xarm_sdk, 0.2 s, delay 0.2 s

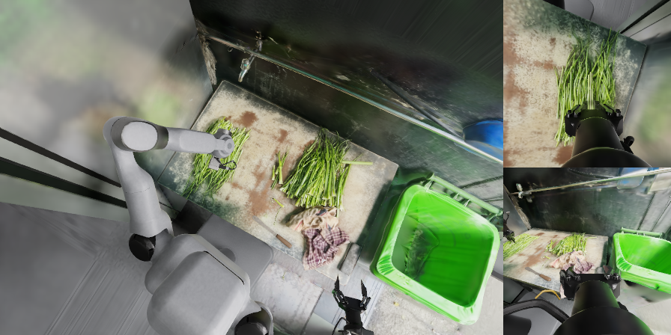R 299 -435 208, 75 33 -58, 41 -91 0, 88. L 401 317 49, 1 24 -97, -38 90 22, 19. Camera 203 -40 1308, 19 14 -97, 60 -80 0
right.set_servo_cartesian([299.3, -434.5, 208.2, 179.6, -54.9, 24.4])
right.set_gripper_position(850)
left.set_servo_cartesian([400.6, 317.1, 49.0, 167.3, 5.8, -158.4])
left.set_gripper_position(180)

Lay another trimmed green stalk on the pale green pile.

left.set_servo_cartesian([400.4, 318.9, 41.3, 167.2, 5.9, -158.3])
left.set_gripper_position(117)
